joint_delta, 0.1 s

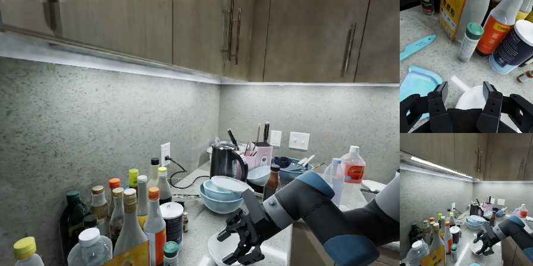R joints -194 -56 122 -179 -50 -79, 617 144 115, 44 55 -70, 89 -38 26, 53. Camera 286 454 524, 82 -53 -21, -54 -84 3

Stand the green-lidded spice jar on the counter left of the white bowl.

R521557427521570570501
